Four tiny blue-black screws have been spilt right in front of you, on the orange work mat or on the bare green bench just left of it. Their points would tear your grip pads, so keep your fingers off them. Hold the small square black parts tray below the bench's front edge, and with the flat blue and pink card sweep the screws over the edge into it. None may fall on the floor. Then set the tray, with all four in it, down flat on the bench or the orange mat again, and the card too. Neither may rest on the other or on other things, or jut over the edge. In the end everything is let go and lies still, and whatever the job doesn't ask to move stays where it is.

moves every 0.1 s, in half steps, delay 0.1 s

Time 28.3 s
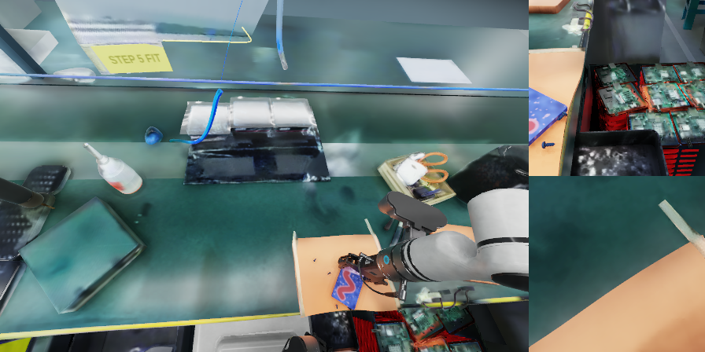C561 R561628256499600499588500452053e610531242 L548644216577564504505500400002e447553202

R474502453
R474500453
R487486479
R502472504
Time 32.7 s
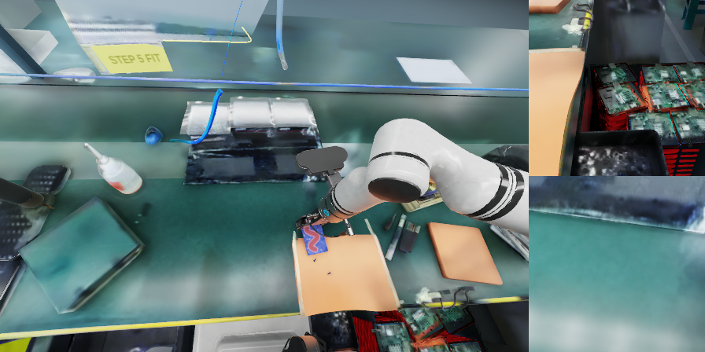C561 R538627285499600508598499521053e587538257 L548644216577564504505500400002e447553202

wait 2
R505500476
R510502454
R515502443
R517502445
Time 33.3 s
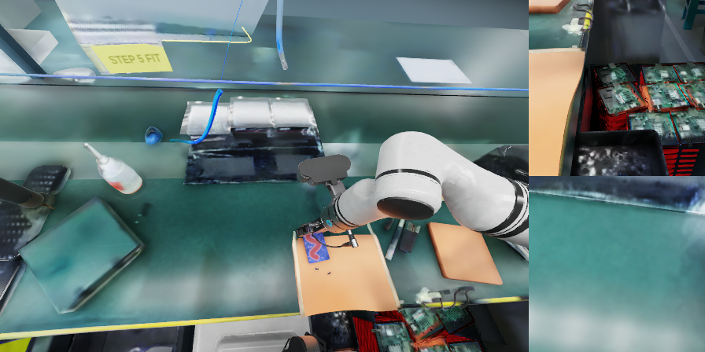C561 R539627279498600508598500521053e589539254 L548644216577564504505500400002e447553202

R515502445
R517502445
R517502445
R517502445
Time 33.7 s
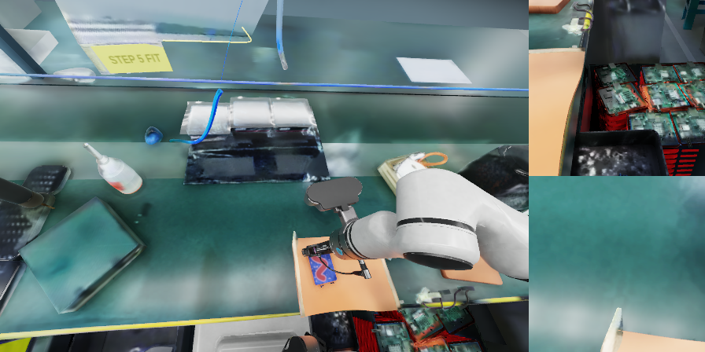C561 R541628268498600508598500521053e593541247 L548644216577564504505500400002e447553202

R515500445
R515500445
R515502445
R515502445
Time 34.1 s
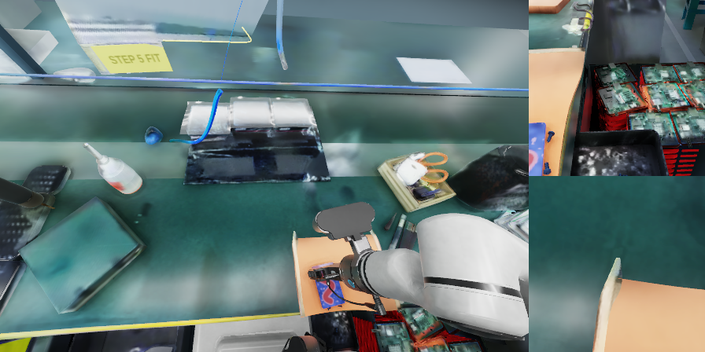C561 R544628256498600508598500521053e597543241 L548644216577564504505500400002e447553202

R509486474
R502472504
R494456536
R491446550
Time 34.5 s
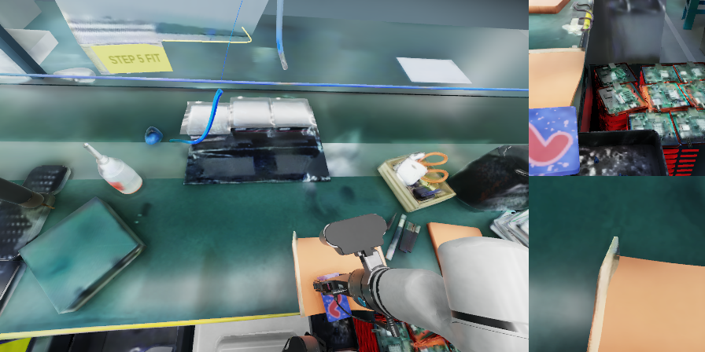C561 R545624252499600507598500521053e598543239 L548644216577564504505500400002e447553202

R492466534
R498490508
hold
hold
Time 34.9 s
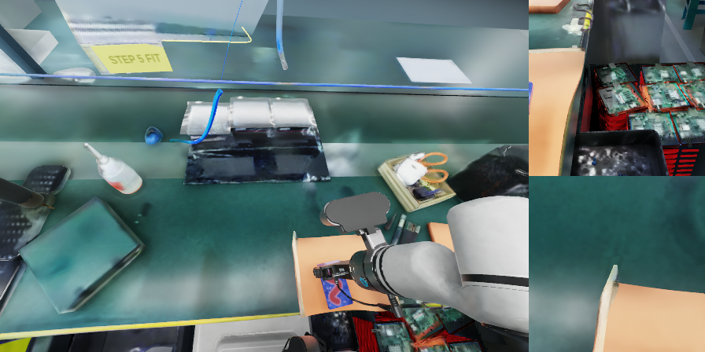C561 R544619258499600508598500521053e597541244 L548644216577564504505500400002e447553202

hold
R512508503496500498490e506496500
R541530512490502495490e522488499
R577550528484508493490e540476496
R598554539482514495490e546470492
R594540545488516499490e544468492
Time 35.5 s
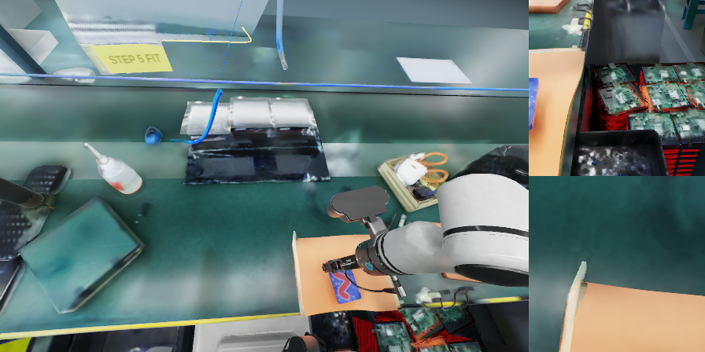C561 R554626261502600499598499520053e601539243 L548644216577564504505500400002e447553202

R566524536494514502490e532476494
R529508516498508502490e514490497
R504502502
R502500502
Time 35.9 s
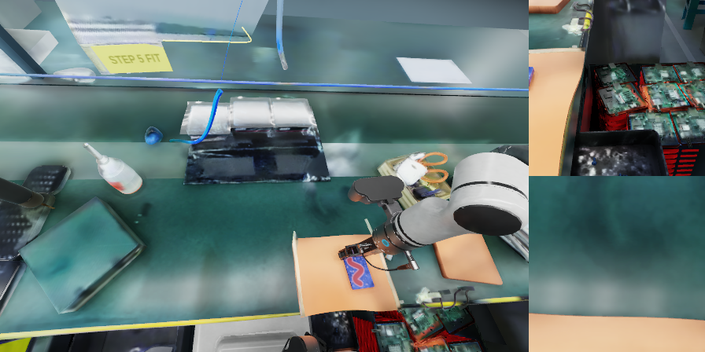C561 R565630267501600495599500513053e606535242 L548644216577564504505500400002e447553202

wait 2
L488500499
L476500497
L466504494
L470504494
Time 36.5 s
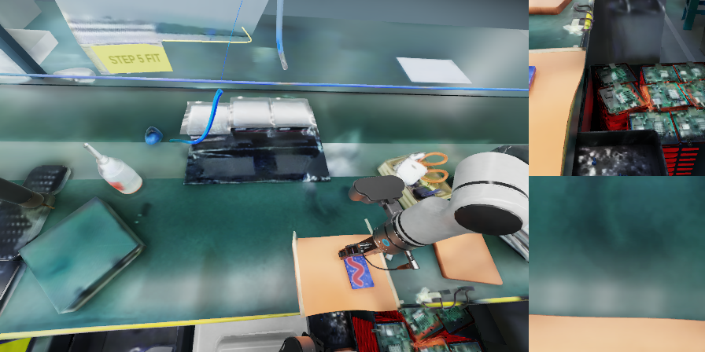C561 R565630267501600495599500512053e607535242 L545644216577564504505501400002e445553201

L472502497
L470500496
L466502494e487492475
L466504494e489492473
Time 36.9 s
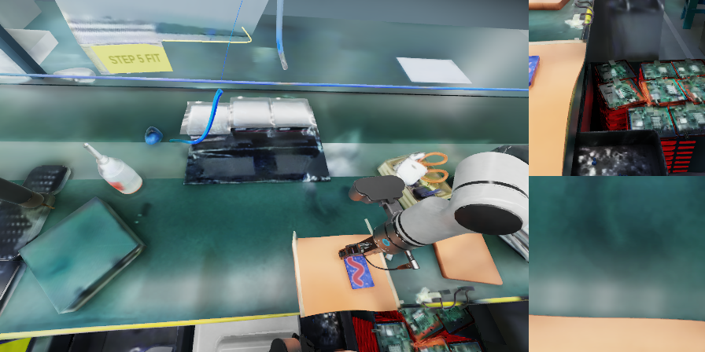C561 R565630267501600495599500512053e607535242 L539644216577564504505501400002e441552199

L468502490
L468500492
L472502495
L470502494
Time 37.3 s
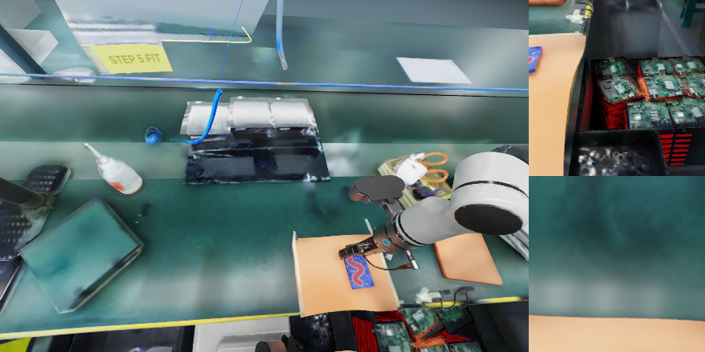C561 R565630267501600495599500512053e607535242 L533644215577564504505500400002e438550195

L470500496
L466502494
L468502494
L468502494
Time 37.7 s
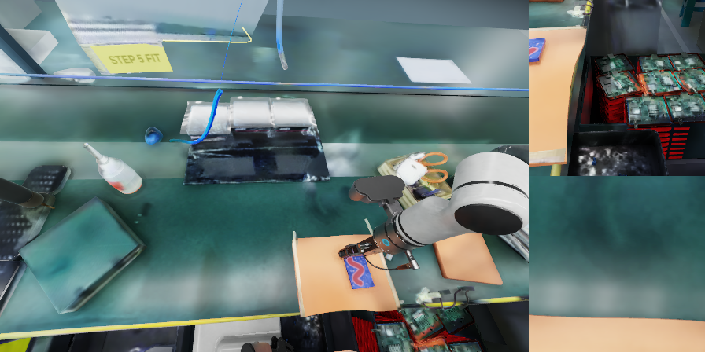C561 R565630267501600495599500512053e607535242 L528644215577564504505501400002e436549194

L468502496
L472500495
L472500495
L470500494
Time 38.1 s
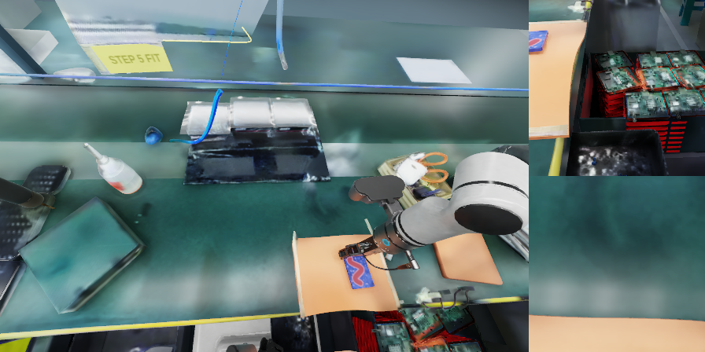C561 R565630267501600495599500512053e607535242 L522644214577564504505500400002e433548193

L468502494
L468500494
L466500494
L466502494
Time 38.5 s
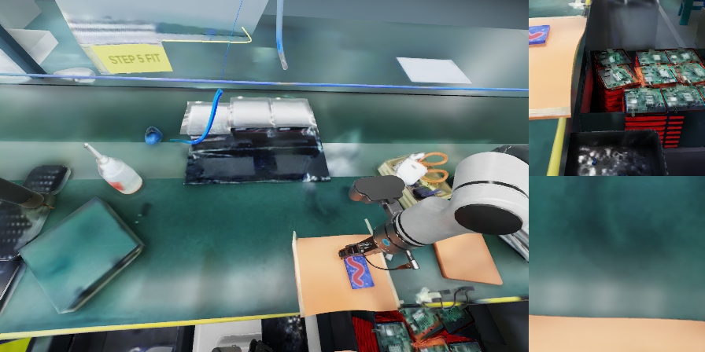C561 R565630267501600495599500512053e607535242 L517644213577564504505500400002e431547192

L474502495
L474502493
L470500492
L466500490
